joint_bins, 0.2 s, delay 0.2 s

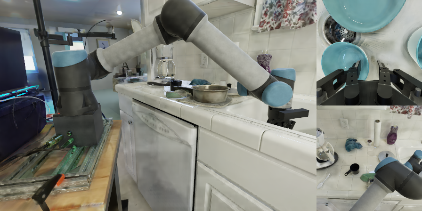R joints -198 -23 62 -135 -89 78, 823 -121 -156, 10 0 -99, -99 10 -10, 34. Camera 232 -642 184, 14 95 -28, 99 -15 -2

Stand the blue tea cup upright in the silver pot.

128 128 129 127 127 128 0
